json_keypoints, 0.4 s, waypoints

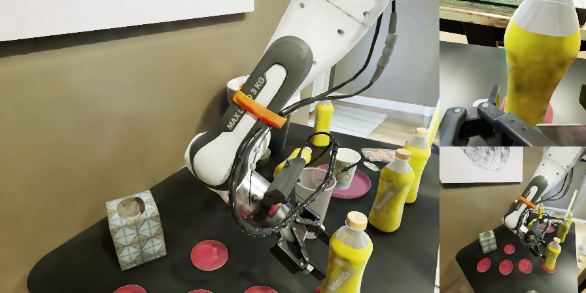R 329 168 116, -83 -18 -52, -22 98 1, 87. Camera 219 573 564, 61 -65 -46, -75 -66 -5
{"arm": {"points": [428.8, 189.5, 178.3, 340.5, 115.5, 115.0, 317.0, 220.3, 116.3]}}

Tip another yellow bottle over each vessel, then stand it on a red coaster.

{"arm": {"points": [464.2, 132.9, 265.2, 364.1, 68.4, 209.4, 355.6, 175.5, 204.6]}}
